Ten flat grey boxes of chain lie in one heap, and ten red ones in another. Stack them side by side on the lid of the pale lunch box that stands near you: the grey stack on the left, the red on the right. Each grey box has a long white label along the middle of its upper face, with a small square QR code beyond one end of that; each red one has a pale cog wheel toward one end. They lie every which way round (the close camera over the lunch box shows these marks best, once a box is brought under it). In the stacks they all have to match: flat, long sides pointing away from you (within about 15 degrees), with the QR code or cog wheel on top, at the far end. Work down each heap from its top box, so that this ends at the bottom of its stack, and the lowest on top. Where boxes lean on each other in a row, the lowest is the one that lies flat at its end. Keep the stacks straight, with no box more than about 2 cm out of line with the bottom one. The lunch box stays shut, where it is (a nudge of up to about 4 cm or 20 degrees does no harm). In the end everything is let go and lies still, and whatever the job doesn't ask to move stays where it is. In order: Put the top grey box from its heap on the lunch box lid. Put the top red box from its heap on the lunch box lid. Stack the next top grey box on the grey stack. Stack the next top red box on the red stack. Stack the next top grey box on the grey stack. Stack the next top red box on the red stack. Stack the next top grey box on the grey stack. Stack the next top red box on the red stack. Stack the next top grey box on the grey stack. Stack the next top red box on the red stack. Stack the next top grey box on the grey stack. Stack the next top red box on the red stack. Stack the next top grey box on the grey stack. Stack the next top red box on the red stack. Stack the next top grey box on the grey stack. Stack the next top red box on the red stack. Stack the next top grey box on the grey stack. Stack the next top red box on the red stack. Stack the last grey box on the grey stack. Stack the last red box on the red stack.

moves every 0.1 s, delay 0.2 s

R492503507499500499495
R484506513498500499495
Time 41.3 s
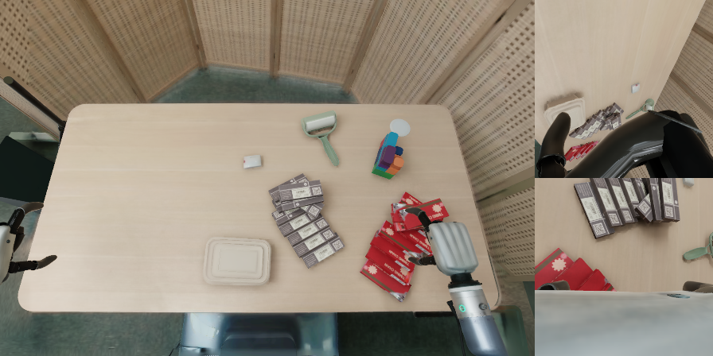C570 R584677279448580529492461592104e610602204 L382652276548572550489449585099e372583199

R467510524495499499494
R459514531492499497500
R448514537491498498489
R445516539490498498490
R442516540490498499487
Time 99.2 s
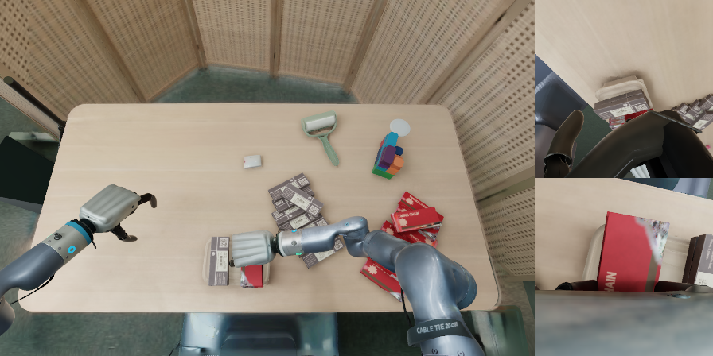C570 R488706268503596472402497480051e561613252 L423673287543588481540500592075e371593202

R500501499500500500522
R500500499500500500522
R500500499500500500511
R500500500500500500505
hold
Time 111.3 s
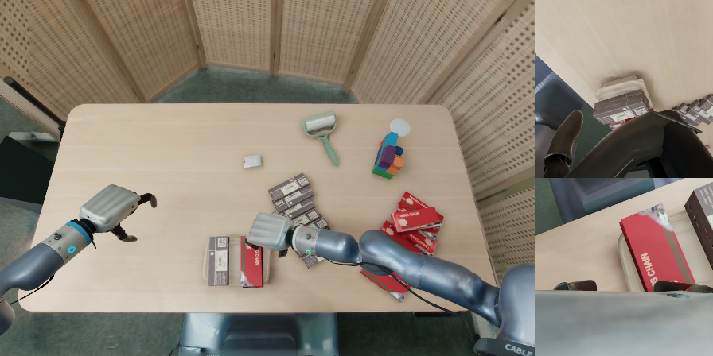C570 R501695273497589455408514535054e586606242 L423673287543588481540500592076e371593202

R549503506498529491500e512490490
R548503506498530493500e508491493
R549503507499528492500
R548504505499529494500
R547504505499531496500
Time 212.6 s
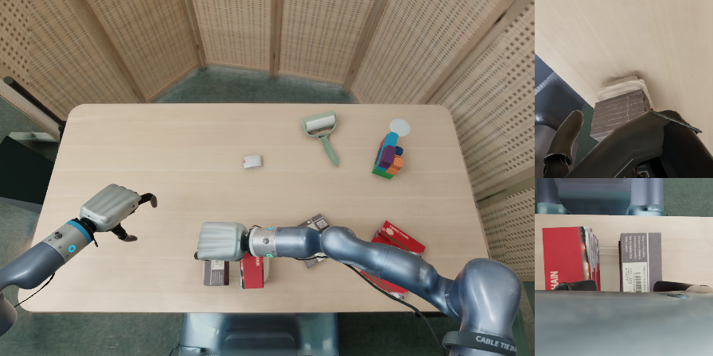C570 R474681267494593464400495503054e577616244 L423673287543588481540500591076e371592202

R564506506491532497507
R564508506490537497509
R563509506488540497508
R563510506488539497510
R563510505488538498508
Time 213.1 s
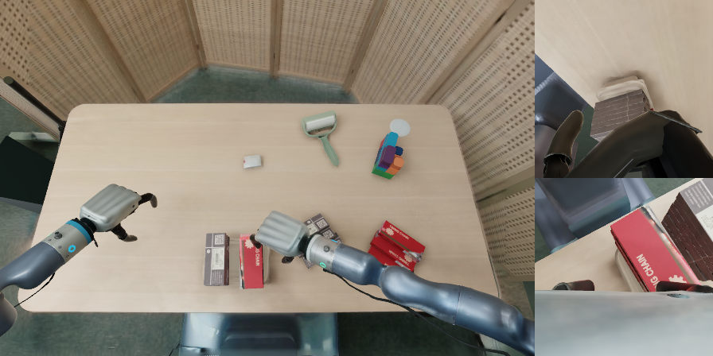C570 R504683270476587457416504554060e597605231 L423673287543588481540500591076e371592202

R562511504489536500509
R561512504490535500508e509486485
R561513503490533500510e507487488
R562513504492530499508
R561513504494531500507
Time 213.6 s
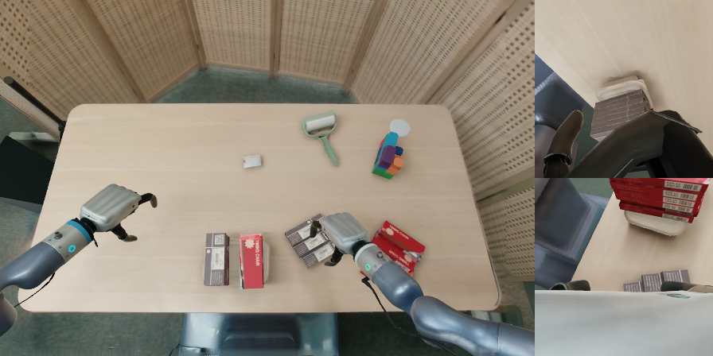C570 R534689273449578464467521592069e604598222 L423673287543588481540500591076e371592202

R562514504495530500505
R561515503496528500500
R562515504497527499500e503500493
R560515504498525498500e501501496
R560515503498523497500
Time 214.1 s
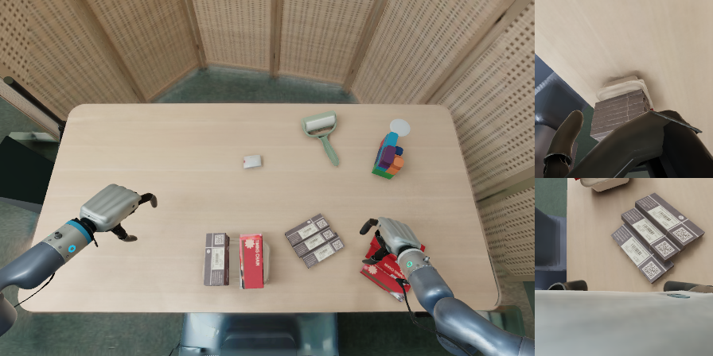C570 R565696275435575487517531594073e607597215 L423673287543588481540500591076e371592202

R559517503499520498500
R558518503499517498500
R552517503499513498500
R547517503500510498500
R533515501500506499500
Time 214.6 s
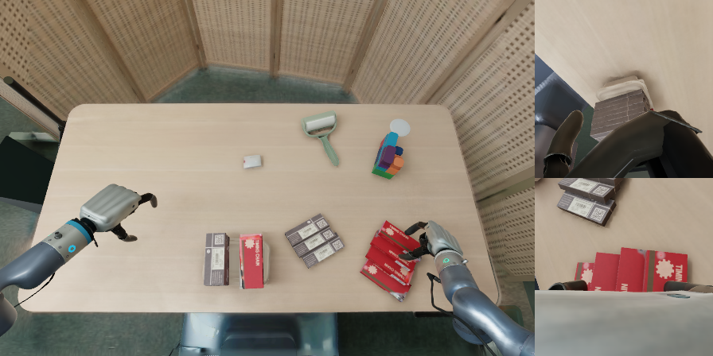C570 R595704278437577509550531581073e608599213 L423673287543588481540500591076e371592202

R522513501500504500500
R508507501
R503503500
hold
hold
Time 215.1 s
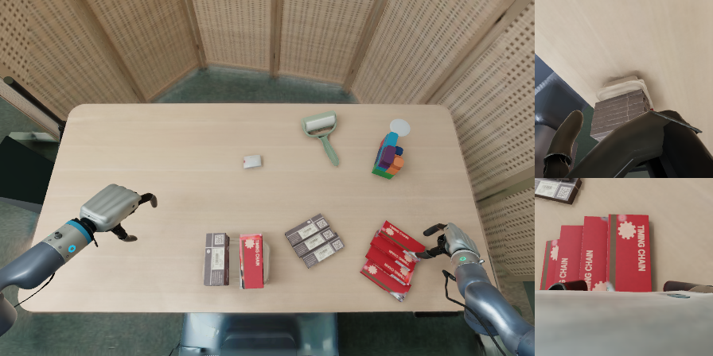C570 R607710279439578514557531576073e607604212 L423673287543588481540500591076e371592202

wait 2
R494508503
R488516506
R486521505
R490521502
R495516499500500499490
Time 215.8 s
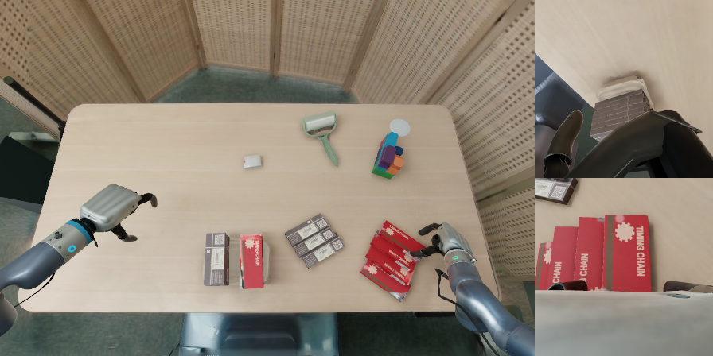C570 R605714280439578515557530576074e606607213 L423673287543588481540500591076e371592202

R497512499500499500490
R499506499500500500460
R500502499500500500460
R500500500500500500480
R500501500500500500481
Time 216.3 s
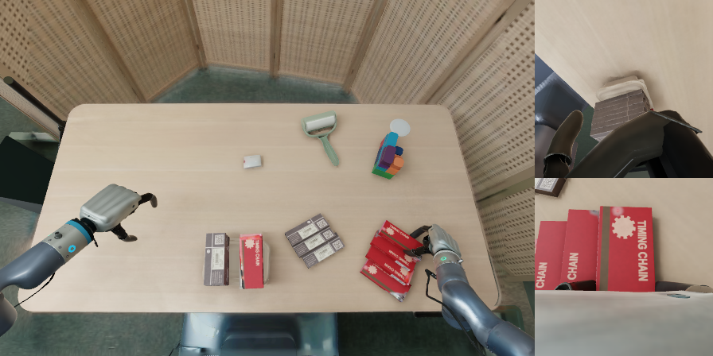C570 R603720280439578515557530576052e604614213 L423673287543588481540500591076e371592202

R500501500500500500482
R500501500500500500482
R500494500
R501488501
R503477502
R503469503
R503479503
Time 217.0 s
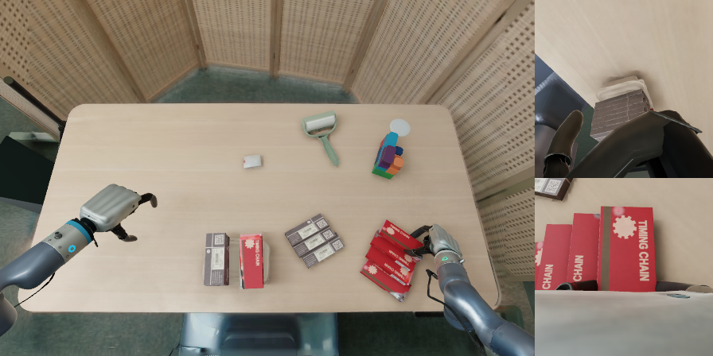C570 R603717280439578514557531576051e605611213 L423673287543588481540500591077e371592202

R503491503
R501498501
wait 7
R491494502 L508500502498500501500
R483488503501499499490 L515500503496501501500
R468482507503496498490 L525498505494503502500
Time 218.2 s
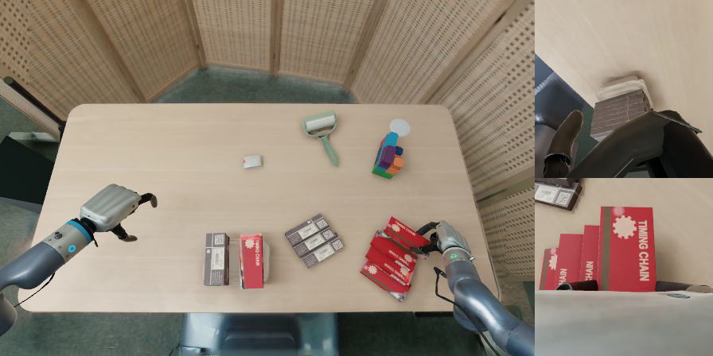C570 R603711281439578515557530576051e606605214 L424673288543588480540501592077e372591204

R458479510504495498490 L529499506492503504500
R446477513505493498490 L536497507491504504500
R442477514506492497490 L539498508490503504500
R437478514507491497490 L542498510491502503506
R437478514507491497490 L544497510492502503506
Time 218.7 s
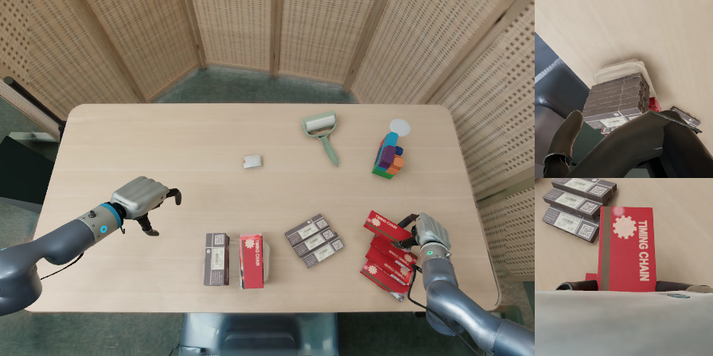C570 R584701285442580515552523582051e604605219 L439673290539586466544516588077e380581224

R437478513506491497490 L545498510496500501505
R436478513506491497490 L547498509499497499500
R436479513507491497490 L546500508502495498500
R435480513507491497490 L547498509506494498500
R435480513506491497490 L547499508508492497500
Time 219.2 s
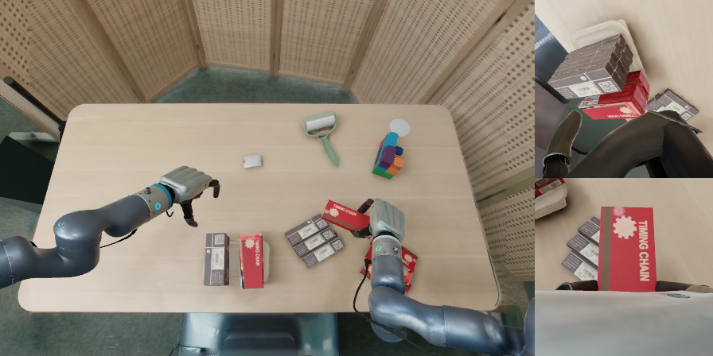C570 R554689291445582515540510591051e592612233 L462672296539583459542524587079e399575244

R435480513506491498490 L547499508509492496500
R445483511505493498490 L547500508510492497500
R453486508505494498490 L547501507511491497500
R467490506503496499490 L550505505509493497500
R476493504502497499490 L551509503506495498500
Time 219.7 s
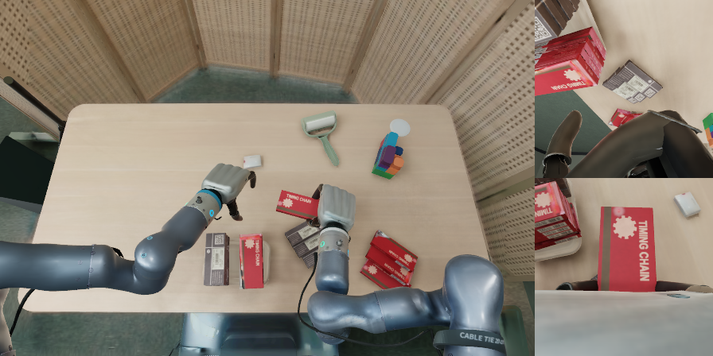C570 R524680296448584516527498596051e572617247 L487672300549584478529508595079e412591254

R490497502 L539511498503498499500
R496500500 L526512494
L514510497
L511507497
L505503500501500501460
